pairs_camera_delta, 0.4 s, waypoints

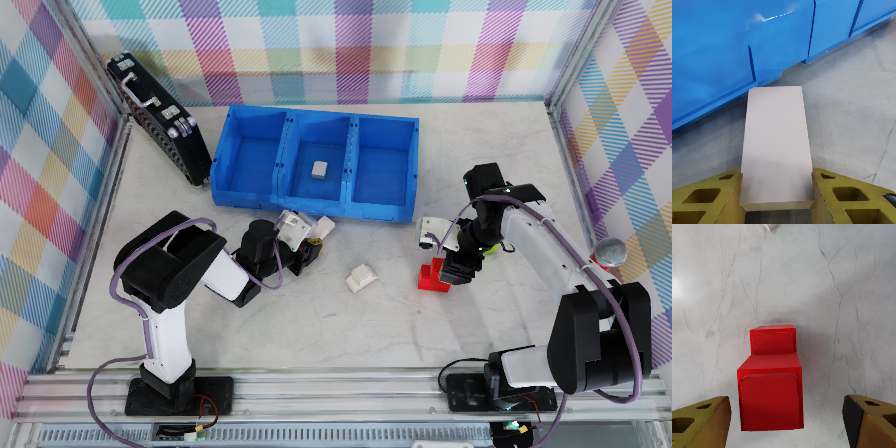R 217 72 928, -31 43 85, 18 -85 49, 59. L -55 31 1060, 62 -33 72, 72 59 -35, 31. Camera 950, -2 -50 -87

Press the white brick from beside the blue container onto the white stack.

R: position x=-5 y=-22 z=-48 rotation rx=+1.5 ry=-0.7 rz=+17.7 grip=-1 | L: position x=-9 y=+9 z=-71 rotation rx=-4.1 ry=+4.6 rz=-2.8 grip=-31
